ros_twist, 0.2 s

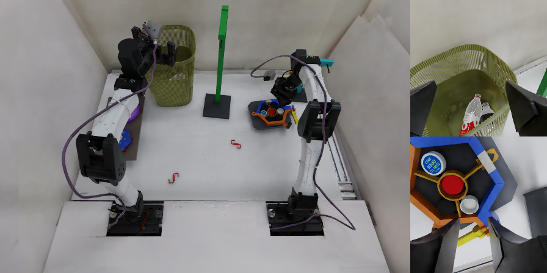R 479 -317 100, 16 27 -95, 89 -46 2, 39. L 522 185 386, 91 -42 8, -41 -90 -13, 90. Camera -190 44 943, 50 -1 -87, -1 -100 0

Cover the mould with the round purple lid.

right_twist: {linear: {x: -0.001, y: 0.000, z: 0.005}, angular: {x: 0.00, y: -0.02, z: -0.01}}
right_gripper: {position: 0.039}
left_twist: {linear: {x: 0.000, y: 0.000, z: 0.000}, angular: {x: 0.00, y: 0.00, z: 0.00}}
left_gripper: {position: 0.090}
